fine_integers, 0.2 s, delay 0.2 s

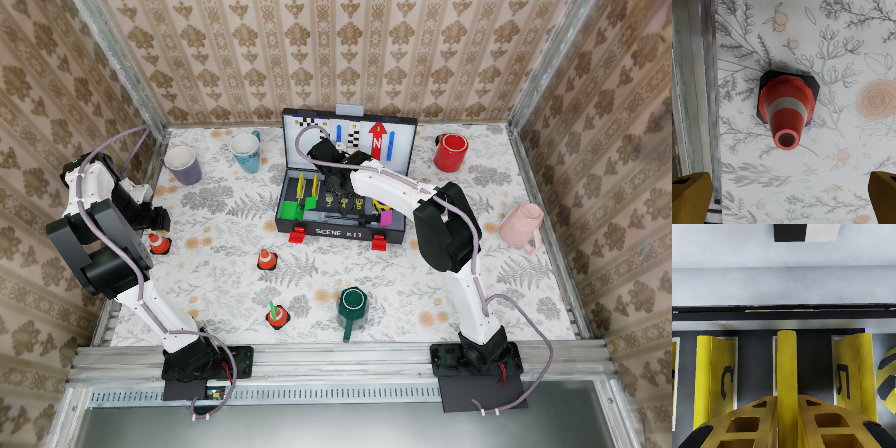R 436 -17 82, 53 -7 -85, -13 -99 0, 7. L 295 482 95, -1 -1 -100, 14 -99 0, 77. Camera -159 8 901, 51 0 -86, -1 -100 -1
43607,-1736,8229,29802,-1907,8582,735,29524,48213,9509,31288,2236,-88,7666

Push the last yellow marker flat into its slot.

43701,-1589,6359,29839,-1790,8573,0,29524,48206,9525,31290,2238,-78,7742
